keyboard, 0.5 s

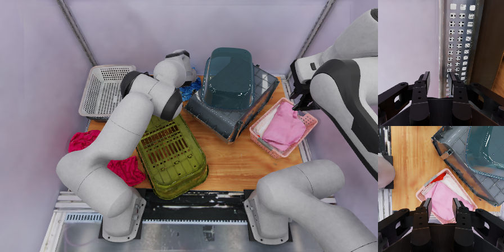R 346 549 412, -5 98 17, -6 -17 98, 34. L -303 844 757, -98 0 -20, 0 100 -1, 30. Camera 953, -1 86 50, 100 1 0

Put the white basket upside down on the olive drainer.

R> x1 L> d1 r1 s1 x30
